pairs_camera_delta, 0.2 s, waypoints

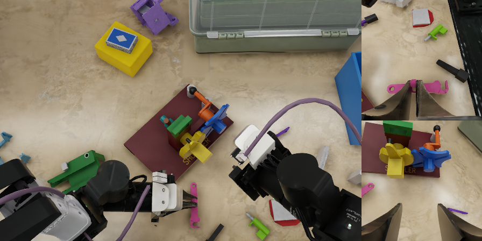R 125 71 739, -53 -44 72, 68 -73 5, 53. L 24 165 790, 98 6 21, 2 93 -35, 10. Camera 849, -1 -37 -93

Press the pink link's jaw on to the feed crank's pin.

R: grip=+1 | L: position x=-2 y=+2 z=+1 rotation rx=-0.6 ry=-1.1 rz=+0.4 grip=-10
